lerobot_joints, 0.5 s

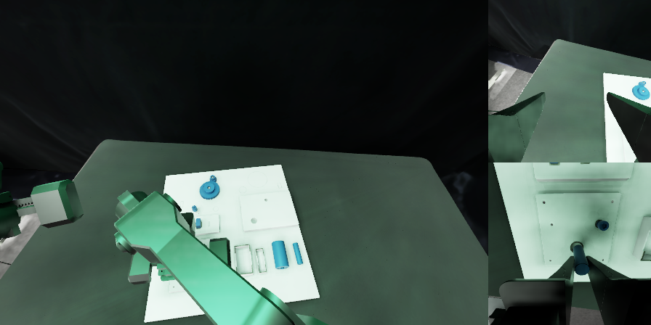R joints 56 132 115 -74 -1 44, 243 118 58, -3 -1 -100, 20 -98 0, 13. L joints 20 60 60 -42 0 0, 294 355 240, 69 25 -68, 34 -94 0, 78. Camera 151 -14 558, 63 6 -78, 9 -100 -1
{"right_j1.pos": 55.9, "right_j2.pos": 131.8, "right_j3.pos": 114.8, "right_j4.pos": -74.4, "right_j5.pos": -1.3, "right_j6.pos": 44.4, "right_grip.pos": 15, "left_j1.pos": 19.6, "left_j2.pos": 60.4, "left_j3.pos": 60.0, "left_j4.pos": -42.2, "left_j5.pos": -0.1, "left_j6.pos": -0.2, "left_grip.pos": 90}

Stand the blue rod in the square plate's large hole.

{"right_j1.pos": 55.8, "right_j2.pos": 132.5, "right_j3.pos": 114.3, "right_j4.pos": -73.1, "right_j5.pos": -1.9, "right_j6.pos": 44.0, "right_grip.pos": 0, "left_j1.pos": 19.6, "left_j2.pos": 60.4, "left_j3.pos": 60.0, "left_j4.pos": -42.2, "left_j5.pos": -0.1, "left_j6.pos": -0.2, "left_grip.pos": 93}
